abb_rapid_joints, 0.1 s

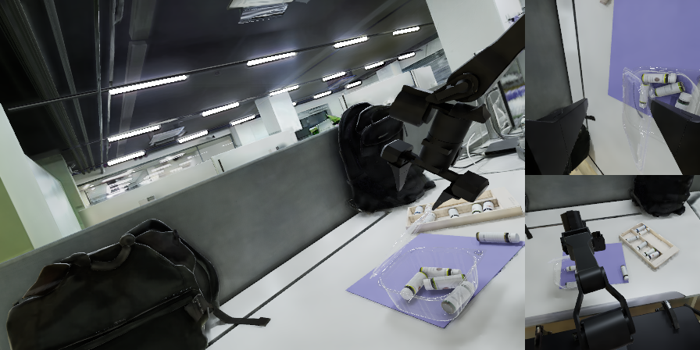R joints 7 72 45 -23 5 95, 340 28 199, 65 0 -76, -76 0 -65, 73. Camera -24 583 398, 86 -51 -6, -49 -78 -38
MoveAbsJ [7.1,72.4,45.3,-22.6,5.0,95.5], vmax, fine, tool0;
g_MoveTo 73.0;

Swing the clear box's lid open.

MoveAbsJ [6.3,76.8,52.0,-27.7,4.2,95.1], vmax, fine, tool0;
g_MoveTo 62.6;
